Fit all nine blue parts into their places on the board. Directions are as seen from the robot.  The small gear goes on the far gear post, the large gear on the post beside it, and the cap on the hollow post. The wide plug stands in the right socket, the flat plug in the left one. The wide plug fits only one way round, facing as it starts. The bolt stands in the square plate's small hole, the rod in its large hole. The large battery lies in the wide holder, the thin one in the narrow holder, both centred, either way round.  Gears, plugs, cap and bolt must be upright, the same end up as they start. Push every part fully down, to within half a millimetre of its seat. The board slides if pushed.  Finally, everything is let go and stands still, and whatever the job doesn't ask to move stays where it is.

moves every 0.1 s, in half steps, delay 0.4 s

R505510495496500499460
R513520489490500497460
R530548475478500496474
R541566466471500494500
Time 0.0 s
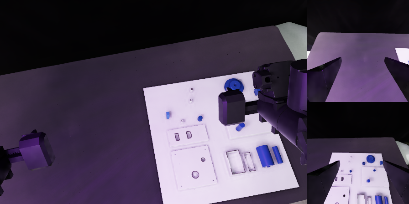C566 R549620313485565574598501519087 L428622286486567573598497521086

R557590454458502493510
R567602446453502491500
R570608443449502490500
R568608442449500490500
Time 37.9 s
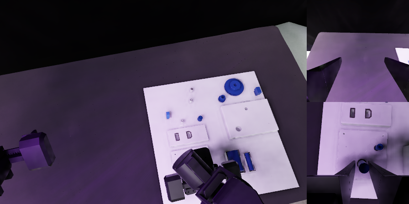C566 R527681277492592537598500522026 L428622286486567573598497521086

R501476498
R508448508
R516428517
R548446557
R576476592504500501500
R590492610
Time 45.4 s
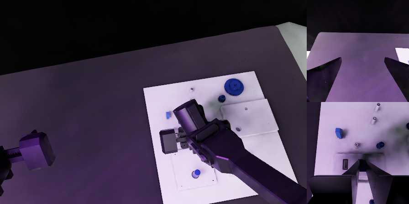C566 R525680306492589544598500517009 L428622286486567573598497521086

R501510498
R502510501
R501506502
R500504500
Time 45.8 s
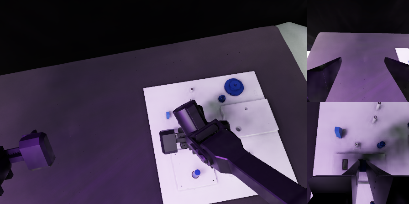C566 R525681306492589544598500517009 L428622286486567573598497521086

R500500500
hold
hold
hold
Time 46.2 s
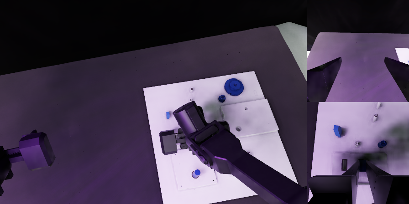C566 R525682306492589544598500517009 L428622286486567573598497521086

R500500500500500500514
R498500499500500500513
R500500500500500500512
hold
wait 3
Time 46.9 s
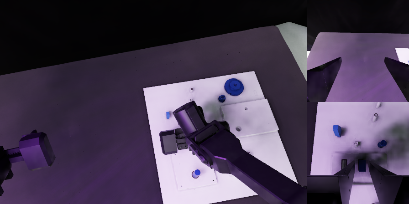C566 R525682306492590544598500517019 L428622286486567573598497521086

R501490498
R501482498
R492462508
R483450516
R457458544
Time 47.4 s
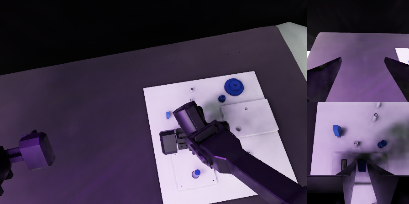C566 R525682306493590544599500517022 L428622286486567573598497521086

R432476566
R435492563502500501500
R451500549
R469510531
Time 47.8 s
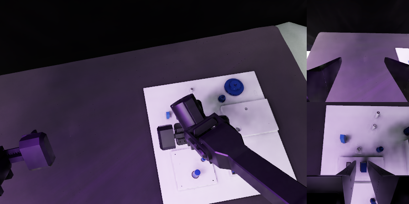C566 R521674310492590544598500517022 L428622286486567573598497521086

R480512521
R492512508
R495510503
R499506502
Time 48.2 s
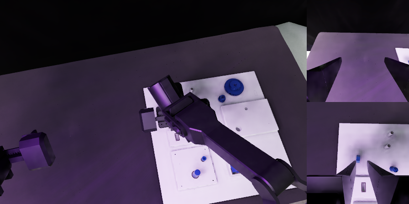C566 R510674321492589545598500517022 L428622286486567573598497521086

hold
hold
hold
R500506500499508502500
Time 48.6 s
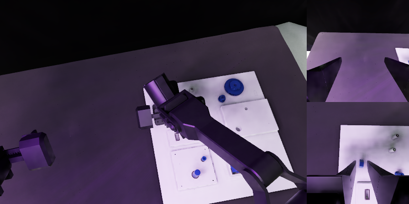C566 R509676322492589545598500517022 L428622286486567573598497521086

R502510501499516502500
R502518501500512500500
R500524500
R500520500
R500516500
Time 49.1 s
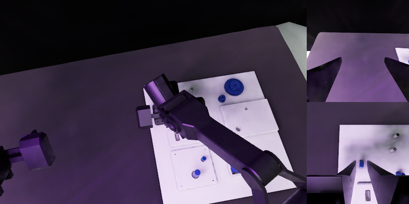C566 R509677322494589545599501512022 L428622286486567573598497521086

R500506500
hold
R500500500500500500478
R502502501499502502478
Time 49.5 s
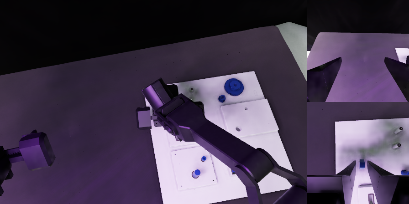C566 R509681322495589545599500510022 L428622286486567573598497521086

R502502501500502500492
R500500500500500500494
R500498500500500500494
R500500500500500500494
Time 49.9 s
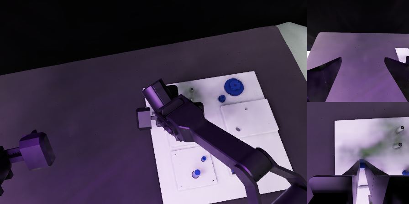C566 R509682322495589545599500510007 L428622286486567573598497521086

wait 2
R500490500
R500480500
R509472474500496500494
R519470445500494500494
R527488427500490500494
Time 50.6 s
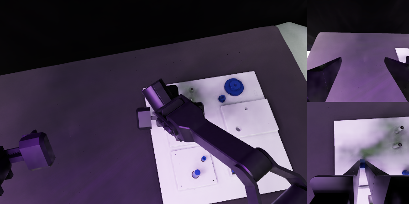C566 R509682322495589545600500510007 L428622286486567573598497521086

R528500423500488500494
R520510443500492500494
R512510464
R505512483
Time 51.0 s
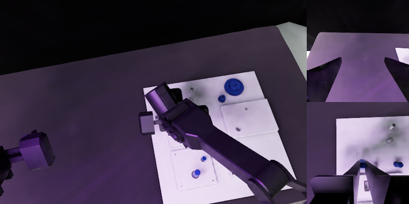C566 R512676313494589545599500513007 L428622286486567573598497521086

R502510492
R501506498
hold
hold
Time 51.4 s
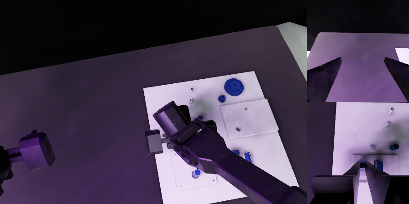C566 R515678304492589544598500517007 L428622286486567573598497521086

hold
hold
R500502500
R502504499
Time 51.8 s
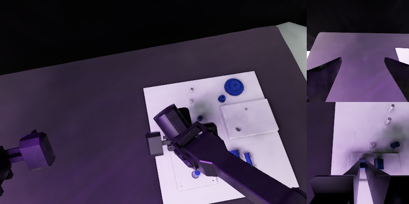C566 R515679304492589545598500517007 L428622286486567573598497521086

R500504500
R500506500
R500506500
R500506500
R500506500
R502508501
R500508500
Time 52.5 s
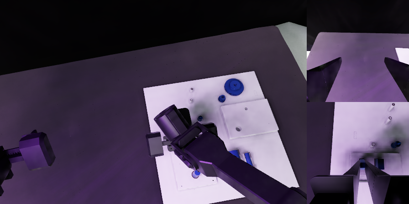C566 R515680304492589545598501517007 L428622286486567573598497521086

R498510499
R500506500
R500504500
R500506500
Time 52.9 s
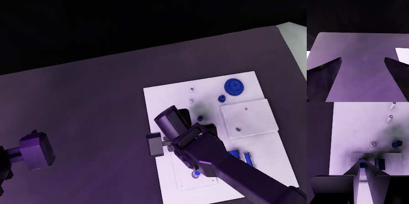C566 R516681304492589545599500517007 L428622286486567573598497521086

R500504500
hold
R500500500
hold
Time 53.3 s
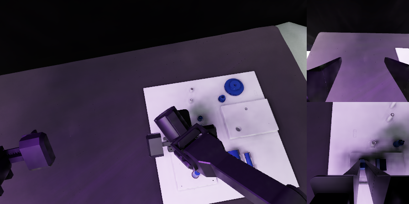C566 R515682304492589545599501517007 L428622286486567573598497521086

hold
hold
hold
R498500499500500500514
R498500499500500500513
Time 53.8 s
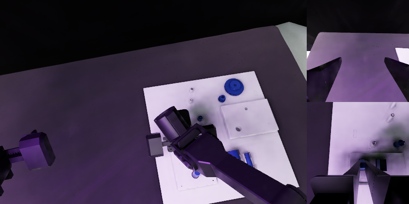C566 R515682304492589545599501517007 L428622286486567573598497521086

R500500500500500500512
hold
hold
hold
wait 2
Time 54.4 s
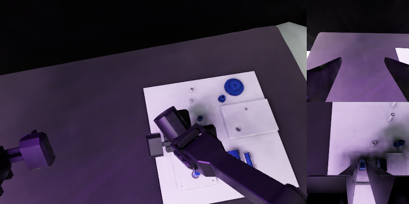C566 R515682304492589545599500517019 L428622286486567573598497521086

R501490498
R500480500
R510464509
R522454519
R552464544502496501510
R578484563502492499510
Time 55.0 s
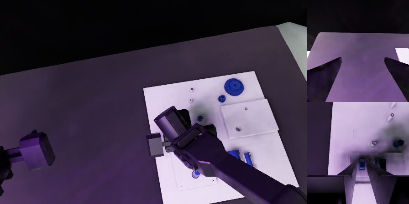C566 R516681304492589545599500517019 L428622286486567573598497521086

R576500561501492498506
R555506547501492498500
R532512528
R521514520
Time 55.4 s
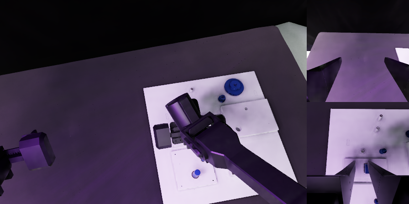C566 R525674312491589545598501519031 L428622286486567573598497521086

R507512510
R505512504
R502506501
hold
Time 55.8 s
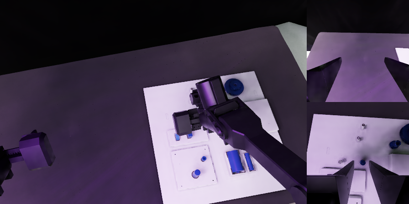C566 R533676319490589544597500522029 L428622286486567573598497521086

hold
hold
hold
R500510500
